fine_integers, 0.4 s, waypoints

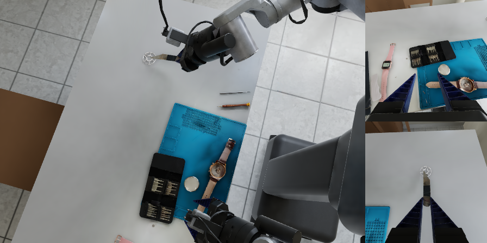R 526 -222 64, 58 0 -81, -1 -100 0, 20. L 352 227 85, 70 -10 -71, -14 -99 0, 60. Camera 395 175 972, 6 -21 -98, -96 -28 0
52606,-22247,6394,29888,-136,9603,1994,35239,22715,8495,28491,-1980,11744,5971

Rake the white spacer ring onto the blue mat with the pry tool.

46935,-15997,5581,29379,-111,11070,1528,35241,22725,8487,28483,-1986,11763,5987
